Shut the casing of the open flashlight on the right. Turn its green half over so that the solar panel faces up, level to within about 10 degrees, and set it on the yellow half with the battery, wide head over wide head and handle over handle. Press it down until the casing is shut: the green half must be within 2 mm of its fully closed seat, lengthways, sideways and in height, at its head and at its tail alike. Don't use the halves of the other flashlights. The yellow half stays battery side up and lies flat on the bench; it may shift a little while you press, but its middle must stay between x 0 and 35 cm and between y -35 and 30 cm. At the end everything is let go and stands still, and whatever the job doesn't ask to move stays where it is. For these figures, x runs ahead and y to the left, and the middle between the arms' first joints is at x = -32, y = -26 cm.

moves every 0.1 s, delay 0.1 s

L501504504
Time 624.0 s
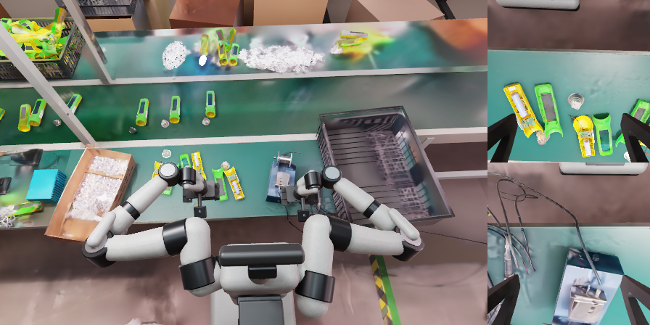C561 R551784360501600500400501496089e613719305 L459775359501600498400500493089e401711298

L503508507501499500500
L504511510502498500493e503507505
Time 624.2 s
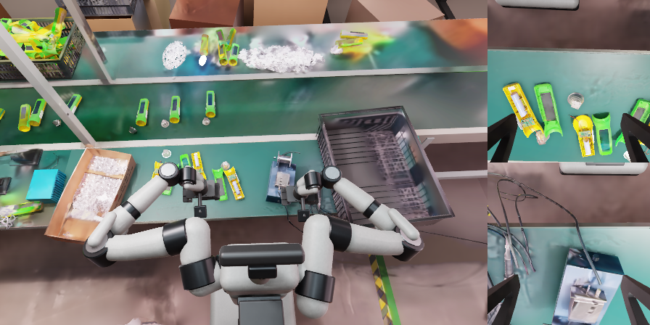C561 R551784360501600500400501496089e613719305 L459775360500600499400500493089e401712299

L504512509502498499493e503504506
L504509513503498499500
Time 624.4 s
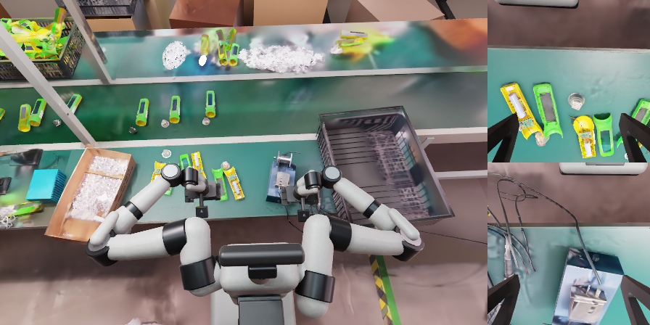C561 R551784360501600500400501496089e613719305 L459778361499600499400499492084e402714300

L505508514503498500500
L505511511
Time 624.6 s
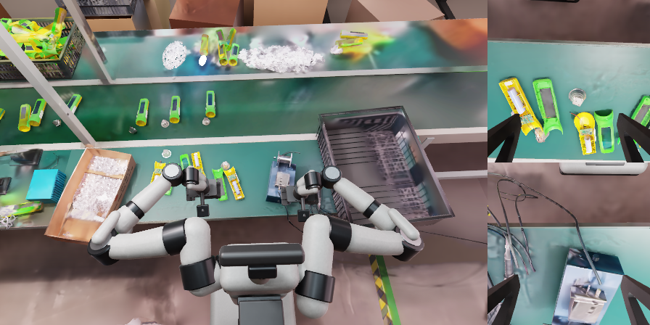C561 R551784360501600500400501496089e613719305 L460779364499600502400499491082e402715301

L503510507501499499500e503499505
L503510507501499499493e503496505
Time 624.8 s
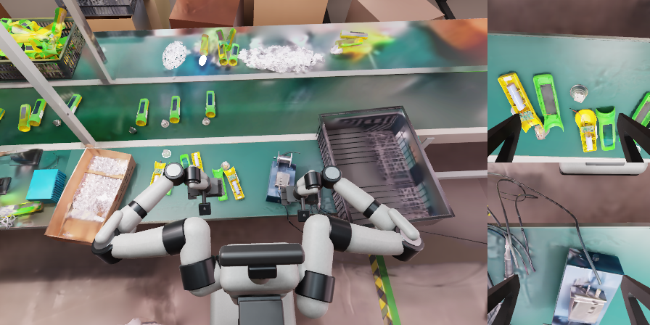C561 R551784360501600500400501496089e613719305 L461782365499600503400500491082e403718302

L502506512503498500493
L502508515503497500500
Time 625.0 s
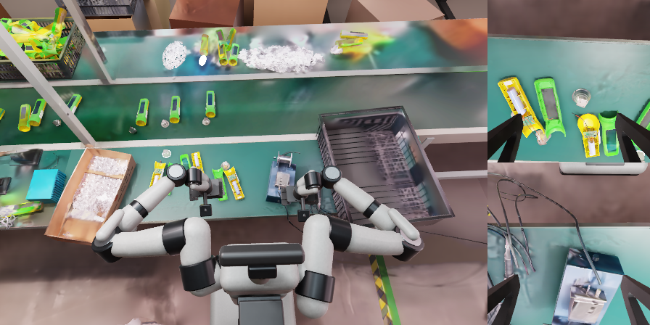C561 R551784360501600500400501496089e613719305 L461783368498600505401499490075e404718303

L505511511502498500500
L505513509502498500500
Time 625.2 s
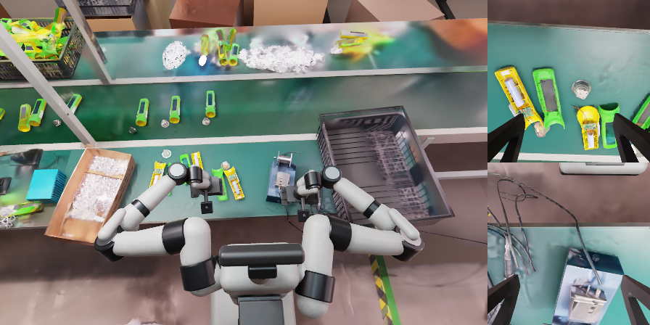C561 R551784360501600500400501496089e613719305 L462784370498600507401499489075e404719304

L505514508e505505506
L504514508501498499500e505503507
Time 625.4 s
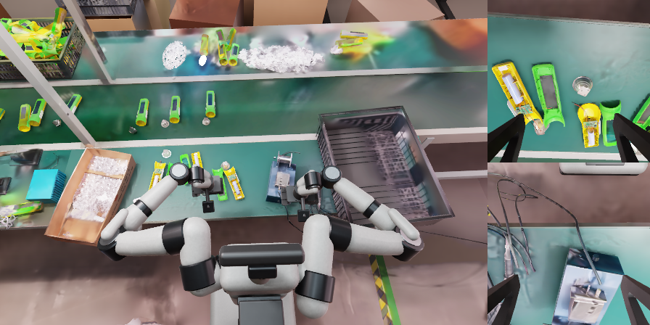C561 R551784360501600500400501496089e613719305 L463788371498600507401499489075e405722305

L502506509
L504504510502499499493
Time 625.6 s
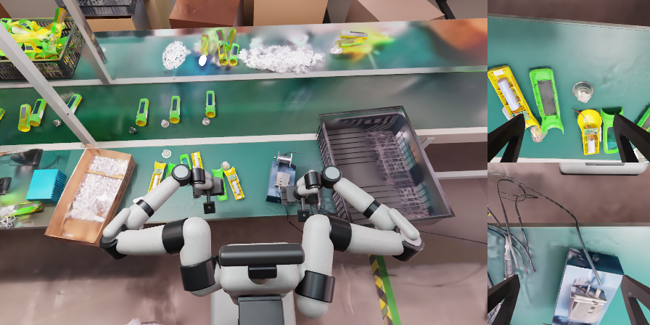C561 R551784360501600500400501496089e613719305 L462790372497600508401498487075e406722306

L505508511502499500493
L505511512502498500500
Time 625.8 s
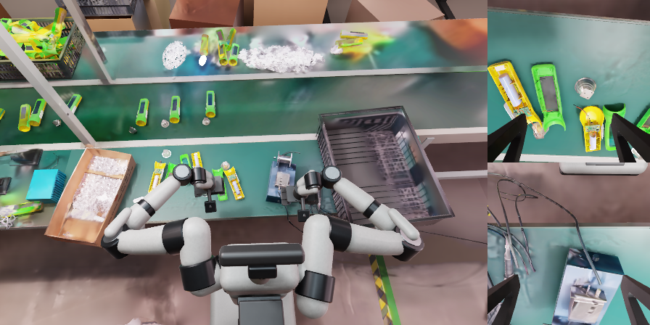C561 R551784360501600500400501496089e613719305 L463791374497599510401499487070e407724307

L505512510502499499500
L504514509502498500500e505507505
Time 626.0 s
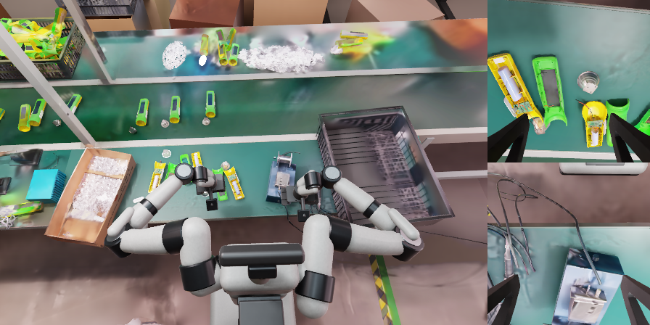C561 R551784360501600500400501496089e613719305 L464792377497599512401498486068e408726308

L504514508e505507505
L505511510502499499500
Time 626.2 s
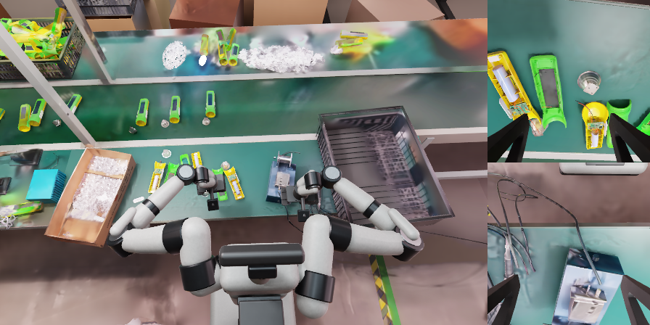C561 R551784360501600500400501496089e613719305 L464795378496599512401498485068e409727309

L504505509
L504508507501499499493
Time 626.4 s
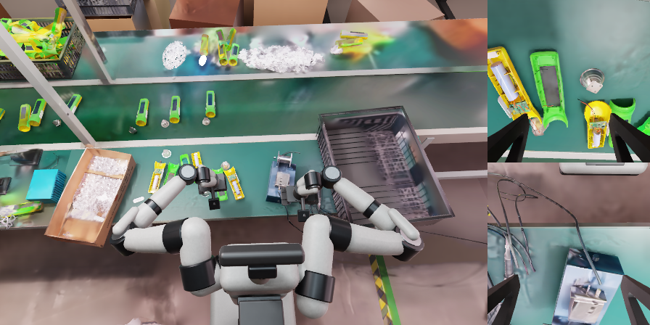C561 R551784360501600500400501496089e613719305 L465796380496599515401498485068e410729310

L504512508501498499493
L505514509502498499500
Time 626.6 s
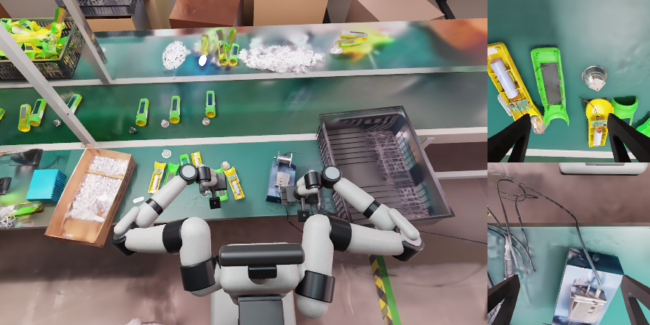C561 R551784360501600500400501496089e613719305 L465798382495599516401498484063e411730310

L506513508
L505513509501498499500
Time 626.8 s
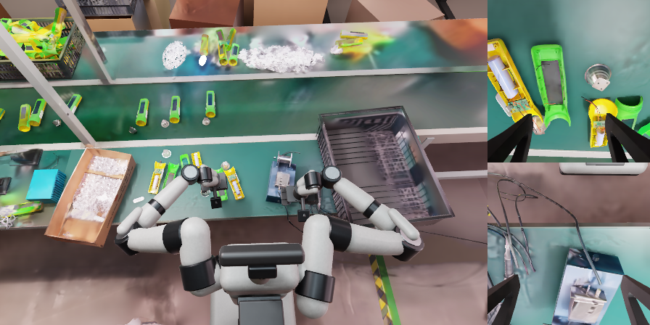C561 R551784360501600500400501496089e613719305 L466800384495598517401498484062e412733311

L505512509502498499500
L506512508
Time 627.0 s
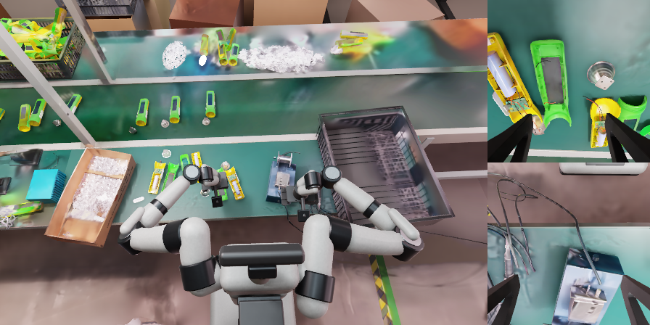C561 R551784360501600500400501496089e613719305 L466802386494598519402498483062e413735312

L505510506501499499500
L504509506501499500494
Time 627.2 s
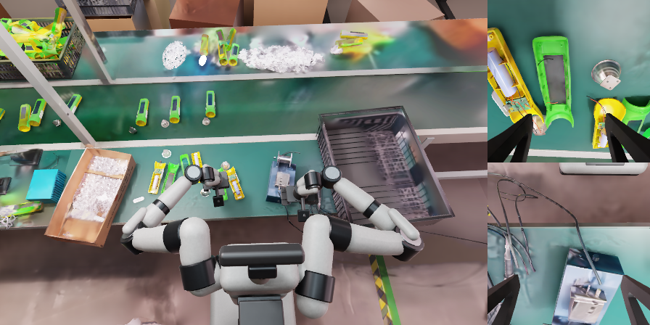C561 R551784360501600500400501496089e613719305 L467804388494598520402498482062e415737312

L504509505501499499494
L504509505
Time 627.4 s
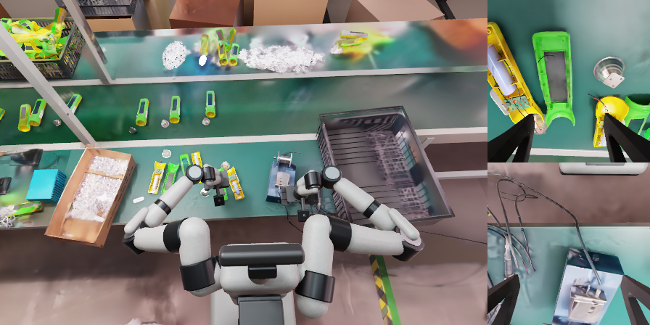C561 R551784360501600500400501496089e613719305 L467805389494597521402498481056e416738313

L504510504500499499500
L504508504
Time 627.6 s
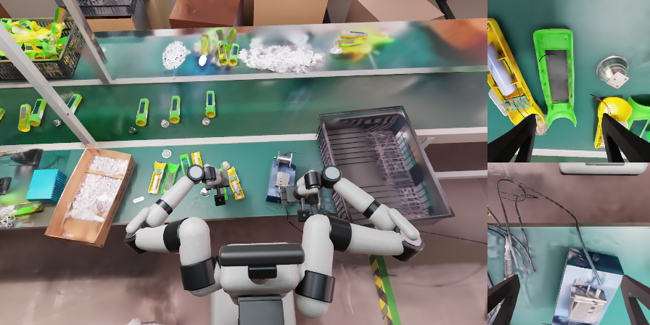C561 R551784360501600500400501496089e613719305 L468806390493597522402498481056e417739313

L504508503501499499500
L503508503
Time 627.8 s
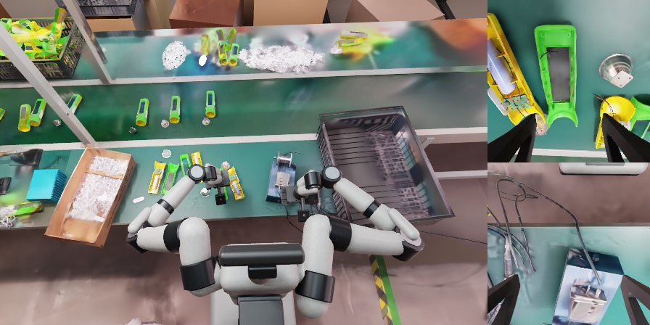C561 R551784360501600500400501496089e613719305 L468807391493597523402498481056e417740314

L503508502
L502506502
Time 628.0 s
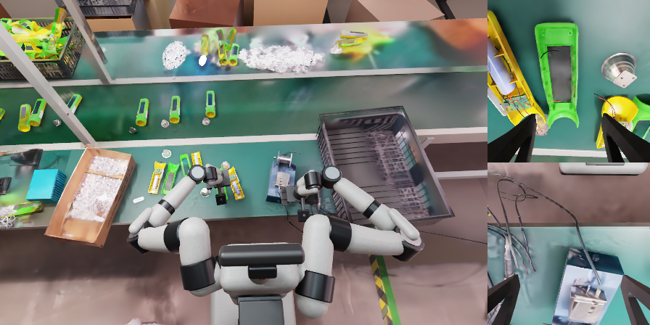C561 R551784360501600500400501496089e613719305 L468808392493597523402498480056e418741314

L502506502500499499500
L502506503
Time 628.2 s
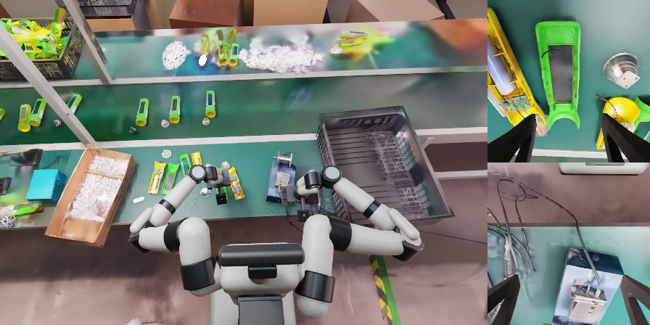C561 R551784360501600500400501496089e613719305 L468808393493597523402498480056e419741314

L503507502
L503506501500500499500
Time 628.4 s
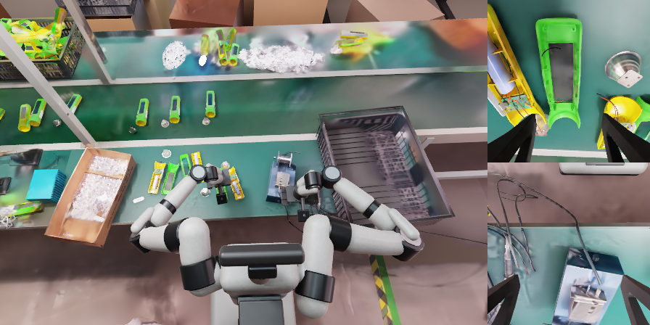C561 R551784360501600500400501496089e613719305 L469809394493597524402498479056e419742314

L503505501
L502506501500499499500
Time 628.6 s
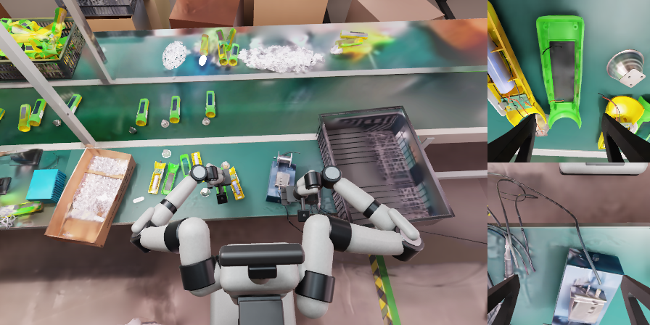C561 R551784360501600500400501496089e613719305 L469809394493597524402498479056e420742315

L502507501
L502507501500500499500
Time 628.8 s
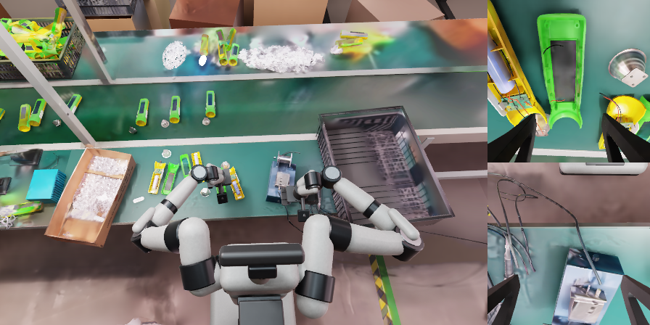C561 R551784360501600500400501496089e613719305 L469810395493597525402498479056e420743315

L503507502501500499500
L503506501
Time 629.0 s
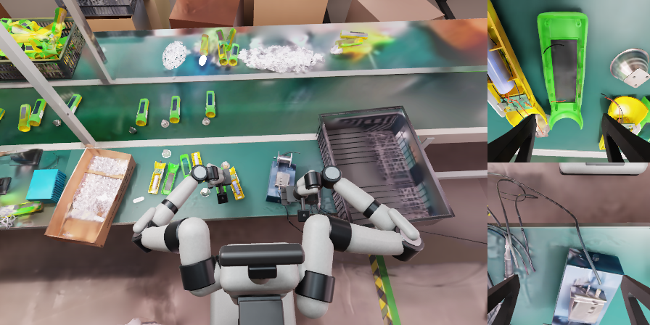C561 R551784360501600500400501496089e613719305 L469811395493596525402498479056e420743315

L502506499
L501504499
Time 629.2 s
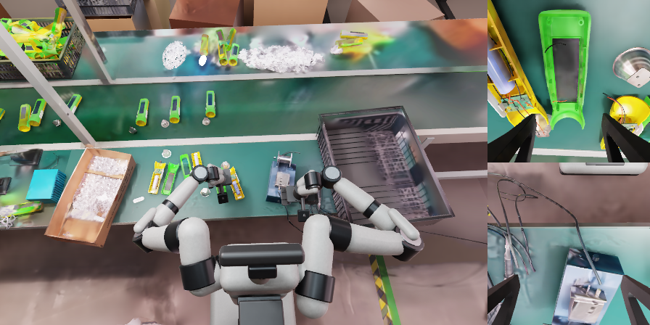C561 R551784360501600500400501496089e613719305 L469811396493596526402498479056e421744315

L501504499
L501504499
L501503499
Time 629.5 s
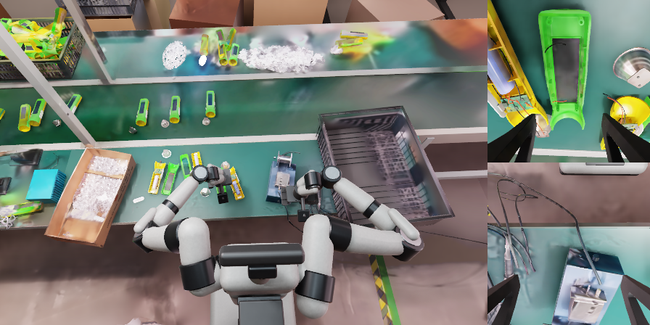C561 R551784360501600500400501496089e613719305 L469811396493596526402498479056e421744315

L501502499
hold
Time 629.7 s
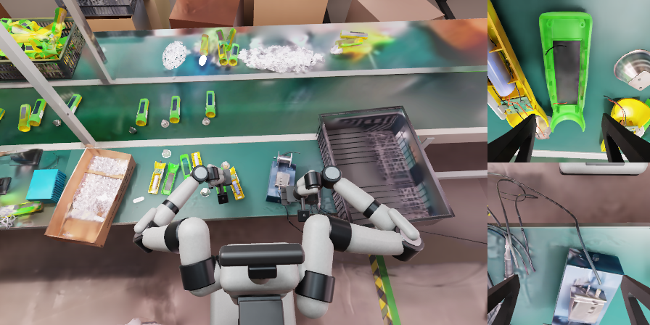C561 R551784360501600500400501496089e613719305 L470812396493596526402499479056e421744315

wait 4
L499505503
L499510507
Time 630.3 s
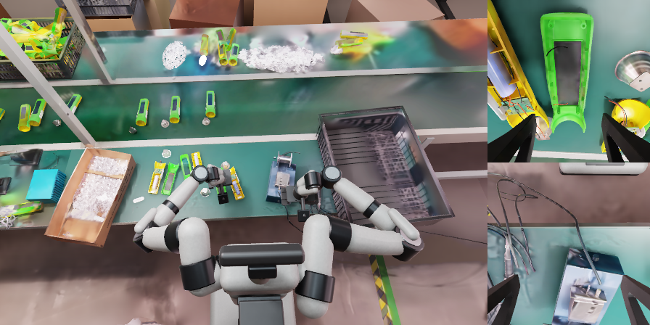C561 R551784360501600500400501496089e613719305 L470813396494596526402499479056e422744315

L499507505
Re500488503 L501506504
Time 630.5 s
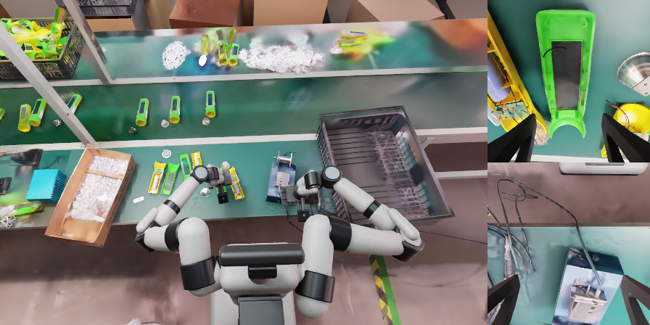C561 R551784360501600500400501496089e613718305 L469815397493597525402499478056e422745316

Re500485503 L499509506
R503498503 L499513506
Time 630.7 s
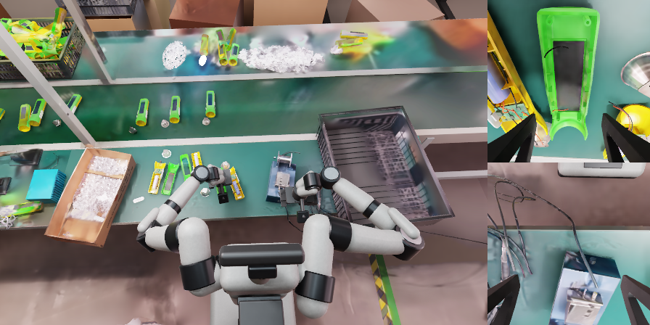C561 R550784358500600498400500494089e613717305 L469816398494596525402499479056e423746316

R503499504 L499513506
R500502499 L500508504
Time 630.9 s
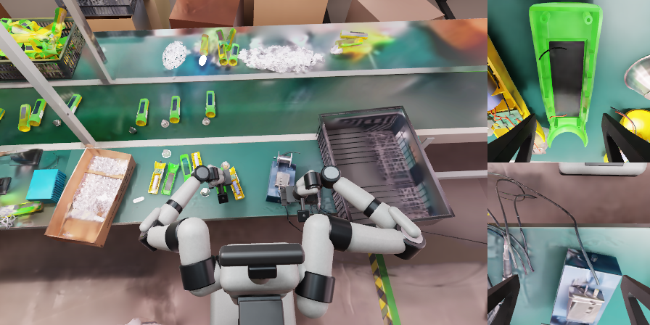C561 R550784359500600500400500495089e613716305 L469819399493596525402499479056e425747317

L500508502
Re499487503 L499511502
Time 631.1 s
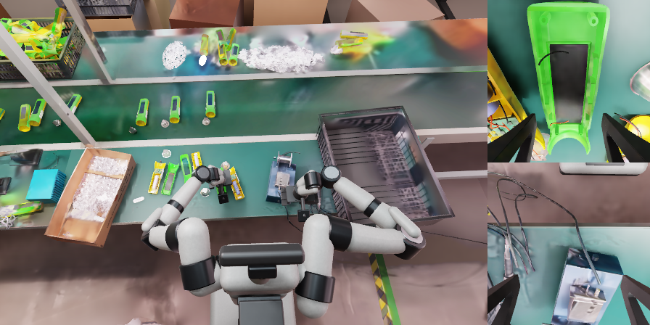C561 R551784360501600500400501495089e613715305 L469821399493596525402499479056e426748317

Re499486503 L499511500
R502497503 L500508499
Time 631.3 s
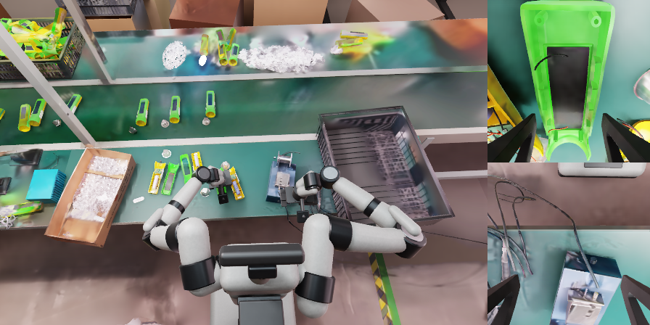C561 R550785359500600499400500495089e613714306 L469824400493596526402499479056e427748317

R501498502 L501506500
R500501497 L500504500500500501460
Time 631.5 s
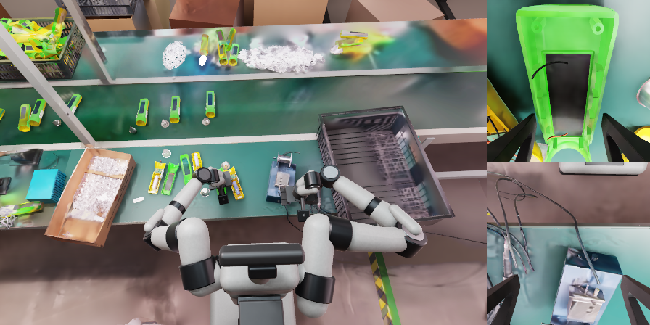C561 R550784360501600500400501495089e613713306 L469825400493596526402499479056e427749317

R499501497 L500501500500500501460
R499501499 L500499501500500501460
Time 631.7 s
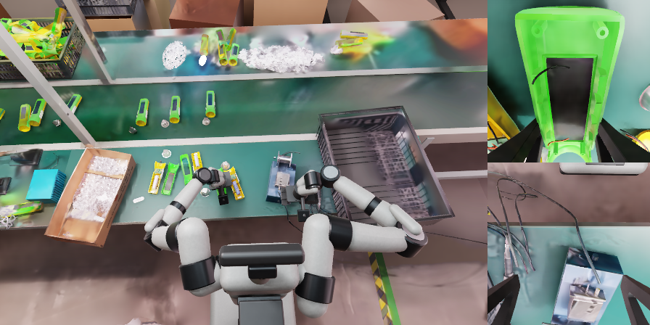C561 R551784360501600500400501495089e613712306 L469826400494596526402499479041e428749317

L499499501500500501460
L499499501500500501460
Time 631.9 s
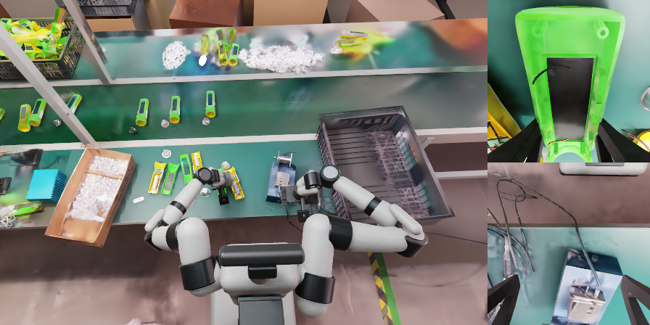C561 R551784360501600500400501495089e613712306 L469826400494596526402499478041e428750318

R497500501500500502500 L499493500
R495500502500500504500 L499488500
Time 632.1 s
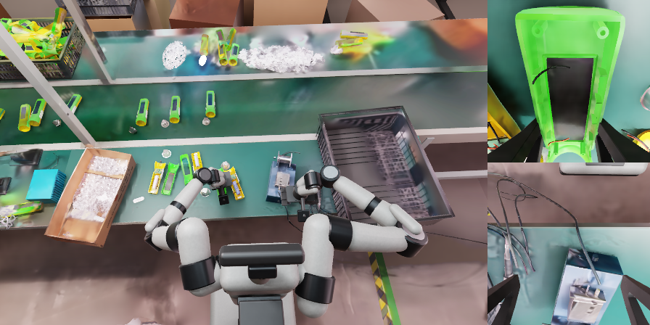C561 R550784360500600500400500495089e613712306 L469826400493596525402498478041e428749317

R496500502 L499489500
R496500502500500503500e499494502 L498487502
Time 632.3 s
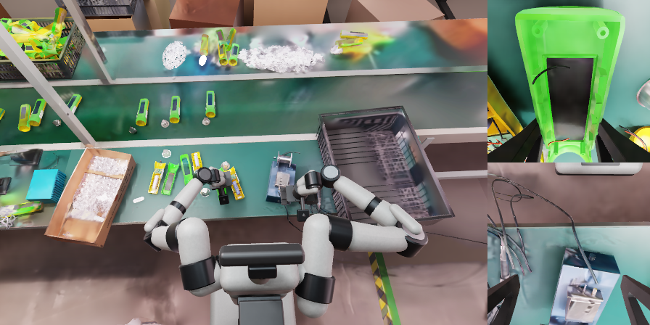C561 R550784360498600499400498496089e613712306 L469824399493597525402498478041e427749317

R495500503500500504500e499493502 L499485501500500499490
R495498505501500504500 L500482501
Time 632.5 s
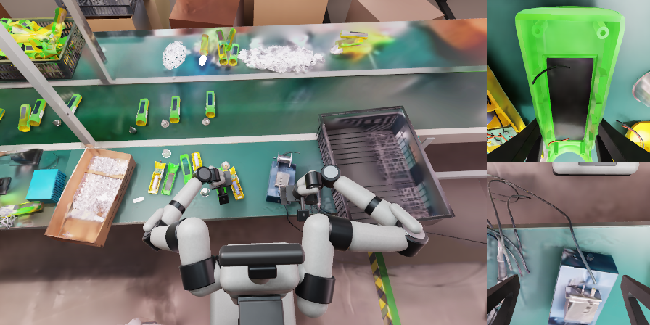C561 R549784360496600499400496496089e613711306 L469822399493597525402498478041e426748317

R494497506502500504500 L499482502
R493498505501500504500 L498482502501500499490
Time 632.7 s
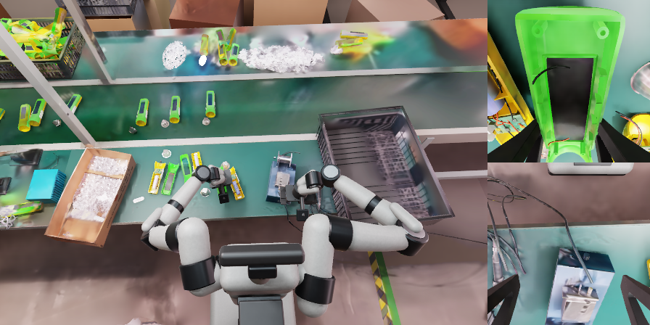C561 R548784361492600499400492497089e613710307 L470819399494597525402499479041e425747317

R494499504501500504500 L498482502
R494499503500500504500 L497485502
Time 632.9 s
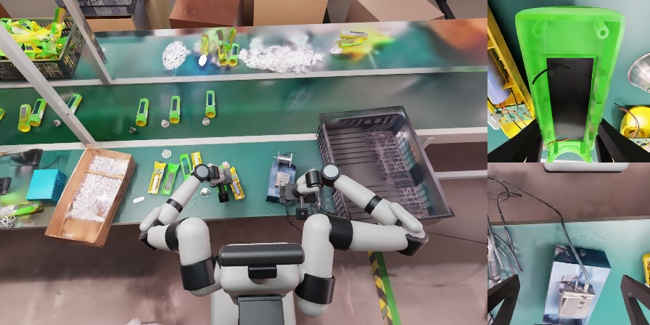C561 R547783362490599500401490497089e613711307 L470815399495597525402500479041e424746317

R492499505500500506500 L500485502500501496490
R488499506501501509500 L504484501501501491490
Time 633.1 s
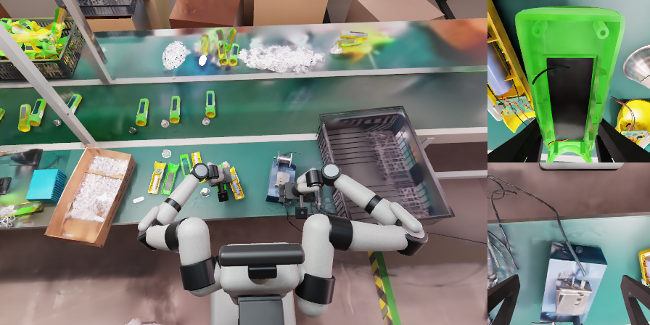C561 R546783363488599501401488497089e612711307 L470814399496597525402501479041e423745317

R485499507501501510500e499502502 L504483501502501489490
R488500505500500509500e498501503 L503486499501501491490
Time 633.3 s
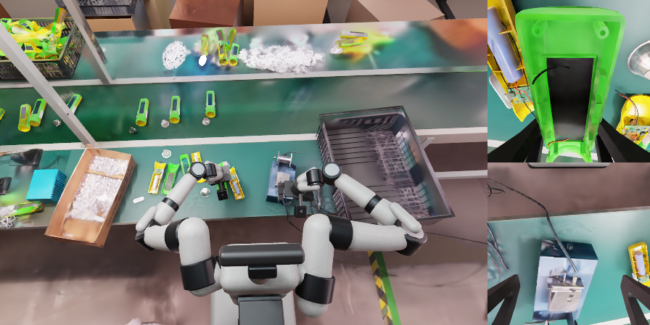C561 R543783364481598501402481498089e612712307 L471810400502596527402508480041e422744316

R488499507501500509500 L504491496499502491490
R487497509502500509500 L506490496500502489490
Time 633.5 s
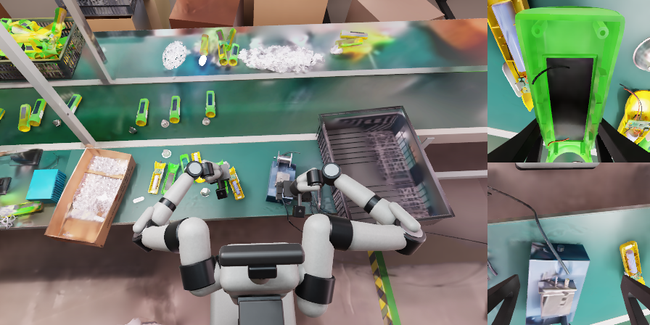C561 R541783365474597501403474499089e612712308 L472808400509596527403514480041e420743315

R486498508501500510500 L505489498501501489490
R488500505500500509500 L504491497500501491490
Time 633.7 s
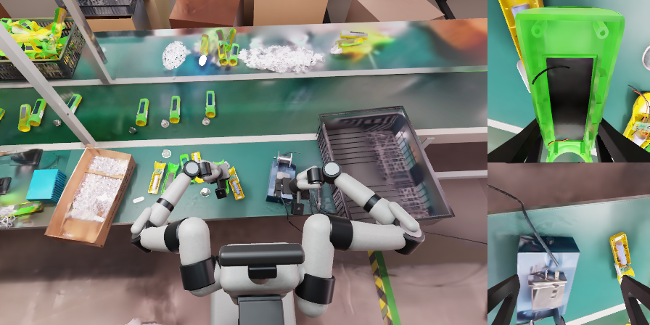C561 R538782367468595503405468499089e612714308 L473806399516595528404522482041e419742314

R488500505500501509500 L505491497500502491490
R487499506501501509500 L506490497500502490490
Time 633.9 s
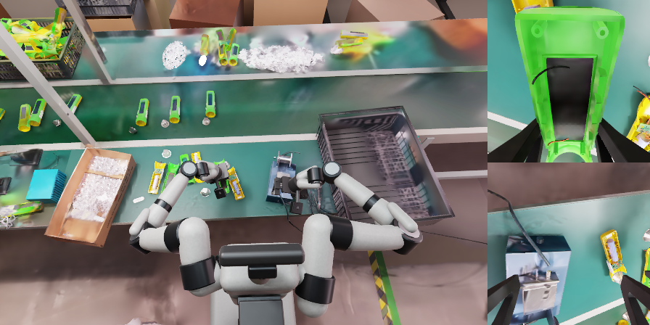C561 R536782368462592503408462500089e612715308 L474804399522593528406528482041e418742313

R486499507501500510500 L505489497500501489490
R488499506500500509500 L505490497500501490490
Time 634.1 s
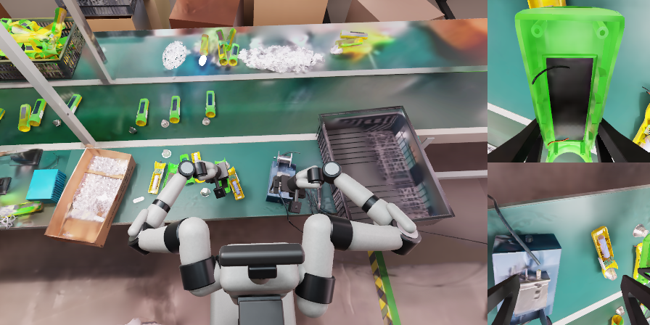C561 R532781370454589504411454500089e611718309 L475801399531591528408537484041e417742313

R488499506500500509500 L505491497501502490490
R486499506501500509500 L507489497501502490490
